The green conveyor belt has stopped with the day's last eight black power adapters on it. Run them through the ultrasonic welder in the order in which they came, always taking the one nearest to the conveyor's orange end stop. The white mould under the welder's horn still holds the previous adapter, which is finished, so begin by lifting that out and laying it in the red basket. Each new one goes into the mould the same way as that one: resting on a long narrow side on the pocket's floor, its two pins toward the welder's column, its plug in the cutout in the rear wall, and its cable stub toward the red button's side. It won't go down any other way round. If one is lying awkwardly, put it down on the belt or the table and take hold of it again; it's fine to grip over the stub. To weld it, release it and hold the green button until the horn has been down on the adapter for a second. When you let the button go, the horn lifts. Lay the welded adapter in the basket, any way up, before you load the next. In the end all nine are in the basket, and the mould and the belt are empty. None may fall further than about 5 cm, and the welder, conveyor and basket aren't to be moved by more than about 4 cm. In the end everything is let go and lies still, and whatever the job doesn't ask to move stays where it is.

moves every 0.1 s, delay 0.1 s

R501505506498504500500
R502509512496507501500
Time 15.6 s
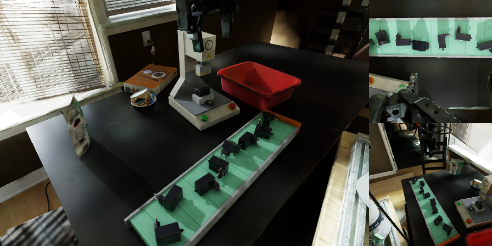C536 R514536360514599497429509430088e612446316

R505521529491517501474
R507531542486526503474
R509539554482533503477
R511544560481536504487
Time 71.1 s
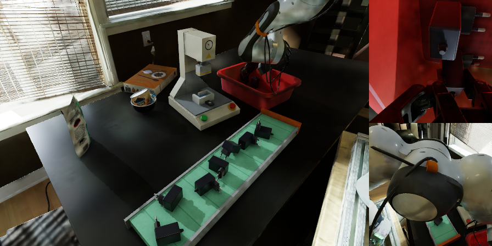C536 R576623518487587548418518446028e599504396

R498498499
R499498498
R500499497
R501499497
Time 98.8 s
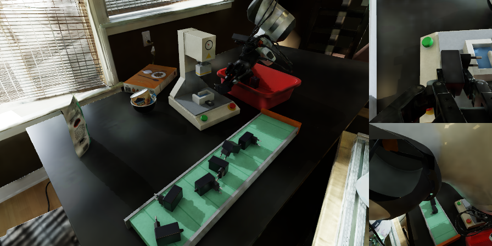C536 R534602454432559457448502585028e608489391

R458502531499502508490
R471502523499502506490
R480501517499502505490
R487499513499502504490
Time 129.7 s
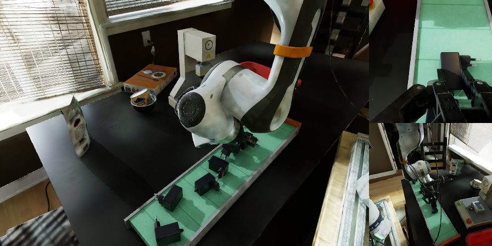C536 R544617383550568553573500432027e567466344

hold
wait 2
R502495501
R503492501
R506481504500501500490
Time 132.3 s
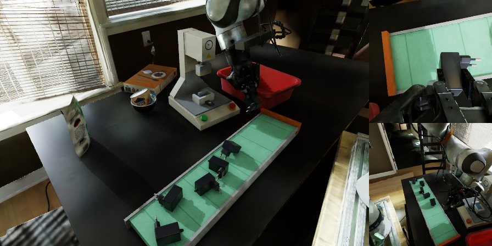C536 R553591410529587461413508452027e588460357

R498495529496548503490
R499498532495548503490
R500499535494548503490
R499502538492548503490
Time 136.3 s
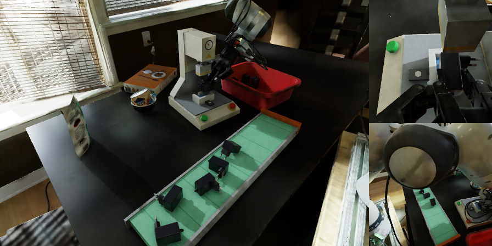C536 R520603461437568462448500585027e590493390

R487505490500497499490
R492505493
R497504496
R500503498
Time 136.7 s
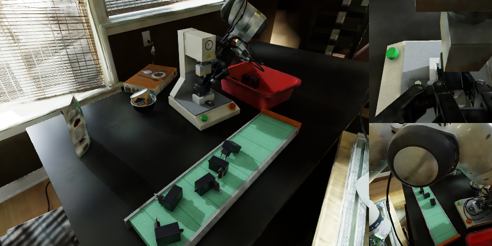C536 R517604459438568460446500584027e589493389

R502503499
R502503499
R502502499
R501503499
R501504500
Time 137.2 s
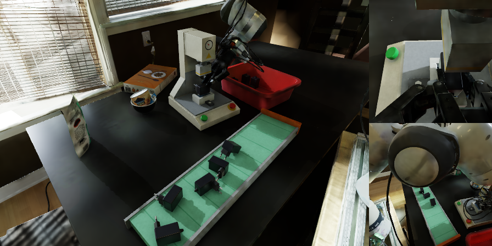C536 R517604459438568460446500584027e589494389

R501507500
R500510501
R499512501
R497514501
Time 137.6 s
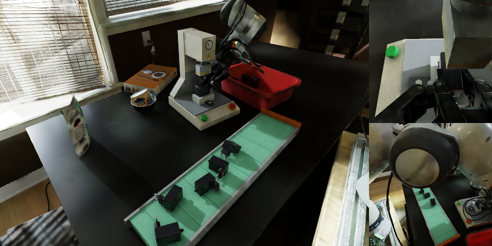C536 R517606459438568460446501584027e589495390

R496512501
R496511501
R497507502
R498505502
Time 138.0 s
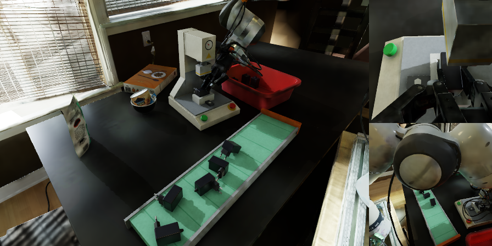C536 R516609459439568460446501584027e588496390

R498505501
R498505501
R498505501
R498505501
R498505501
R498505501
R499502500501499500520
R500499499500500500520
R500499499500500500520
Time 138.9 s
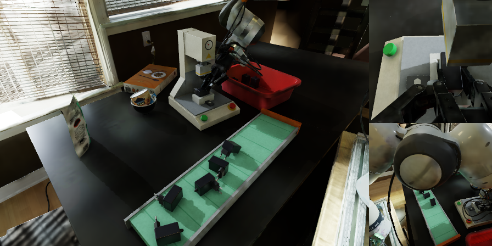C536 R516609459439568460446501584039e588496390

R500499499500500500513
R503494502
R506490504
R517482507
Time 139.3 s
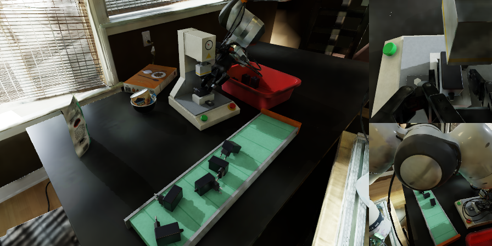C536 R516609459439568460446501584047e588496390

R527475508
R545474492
R559473474499499500500
R567478448500499499460
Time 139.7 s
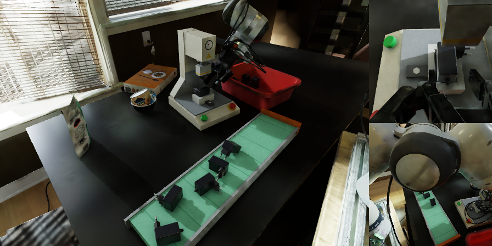C536 R527606461439570462447501585046e592491389

R569482427500498499460
R552490408502498497460
R534496396504498496465
R500505396506498493474
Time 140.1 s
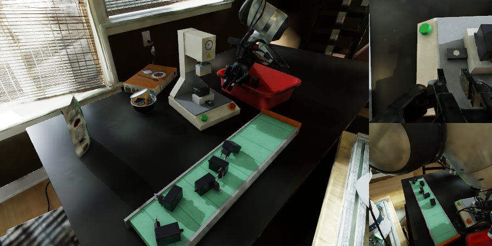C536 R541608442443572461446502584012e594479382

R472511400508499491483
R448515428510499489493
R437517453512499487500
R444515478510500489500
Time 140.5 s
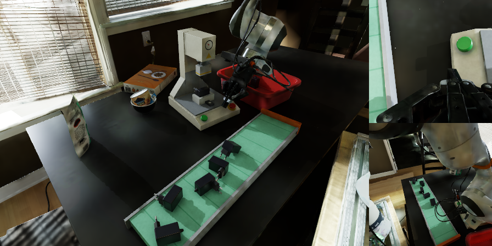C536 R527615423452581466444501583000e588472374

R454514494507502491500
R474516503504502495500
R488520510502502497500
R498523512
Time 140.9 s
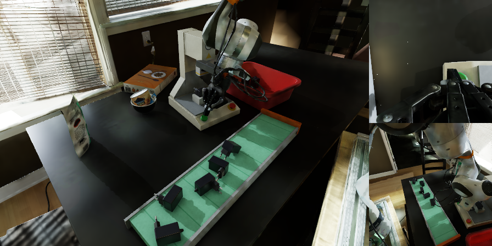C536 R513620421458587473444499583000e579475371

R501524511
R501520509
R501517508
R502513506
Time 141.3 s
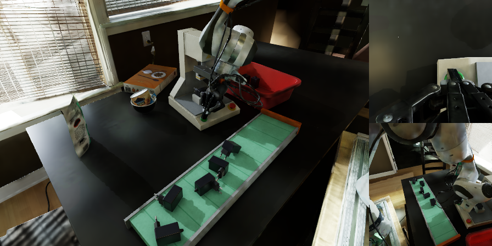C536 R513623423458587473445500583000e578478373

R502512506
R502512506
R502512506
R502512506
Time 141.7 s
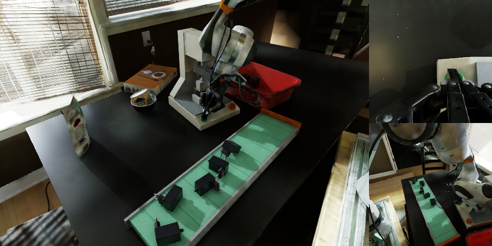C536 R513623423458587473445500583000e578478373

R502512506
R502512506
R502512506
R502512506
R502512506
R502512506
R502512506
R502512506
R502512506
R502512506
R502512506
R502512506
R502512506
R502512506
R502512506
R502512506
R502512506
R502512506
R502512506
R502512506
R503508505
R504504503
R507492500
R510480496499501500500
R520468496497501504500
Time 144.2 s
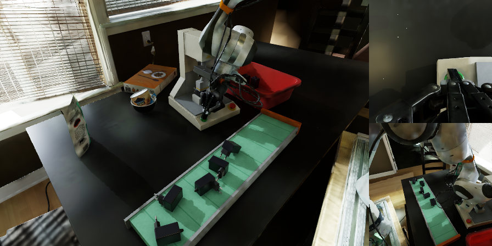C536 R513623423458587473445500583000e579477373

R531458495494501508500
R557453494492500511540
R578452492491499513540
R587450499492499513540
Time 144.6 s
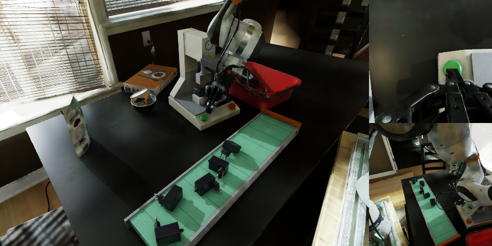C536 R527613426451581468446501584016e588472373

R586447505492500513540
R562446522493499513540
R539447537494498512533
R502462551495497511524
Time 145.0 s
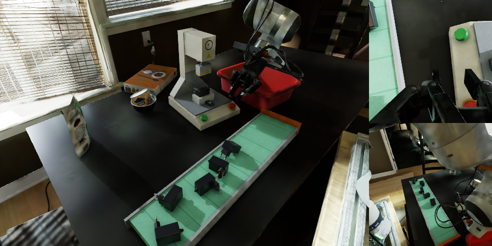C536 R546602434443574464448501585046e597470375

R476478559495497509516
R456500559495497507507
R445517556494497505500
R445527546494498504500
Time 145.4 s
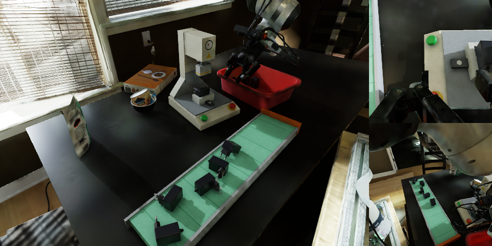C536 R535597453437568462447498585062e597480383

R449530538495498504500
R459527523496498503500
R466522513496499502500
R474516502497499502500
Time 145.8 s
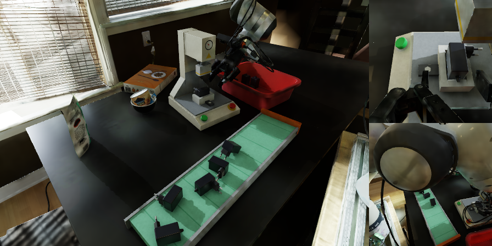C536 R523606460437566460446499584062e593493391

R478512496
R484506495
R489503496
R493499499
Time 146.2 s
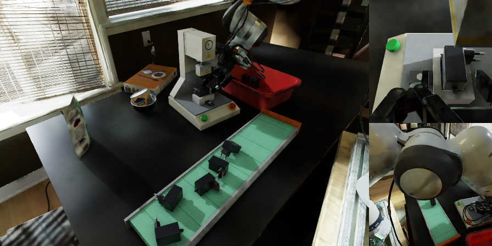C536 R518611458437565458444500583062e591499392

R496496501
R497495502
R498494502
R498495501
R498495501
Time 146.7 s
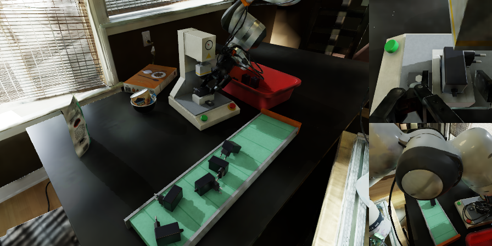C536 R517611458437565458444500583062e590499392

R498496500499501501460
R498496500499501501460
R499497499499501501460
R500498499500500500460
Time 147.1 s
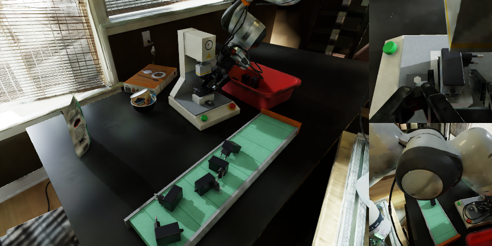C536 R517611459436565458445500584041e590499392

R500498498500500500460
R501498498500500500469
R501498498500500500472
R501498498500500500472
